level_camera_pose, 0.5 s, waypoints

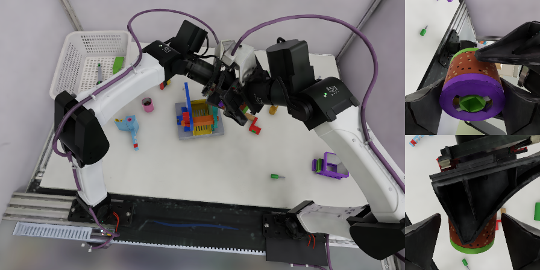R 92 524 377, -61 61 51, 56 -12 82, 84. L 94 543 380, 90 34 -27, 26 -92 -30, 68. Camera 829, 1 89 46, 100 -1 0
R523631344439561551556488582084 L524636345590534473526408470068

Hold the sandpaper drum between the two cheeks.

R523631345438561550556489582085 L524635345590534473525408469028
